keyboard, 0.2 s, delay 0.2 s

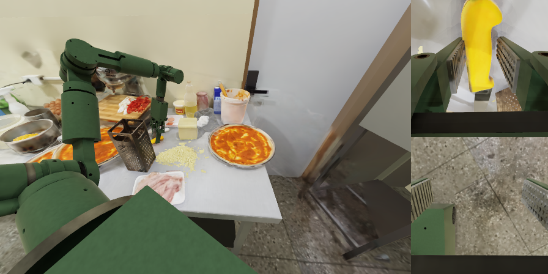R 540 589 -46, 18 95 24, 83 -1 -56, 85. L -275 477 595, -24 94 -23, 69 0 -73, 32. Base. Head 35 38. Camera 504, 0 62 79, 100 1 0

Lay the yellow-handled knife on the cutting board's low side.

L> d40 r88 w55 i11 e1 l14 x13 B 0 0 -0.1
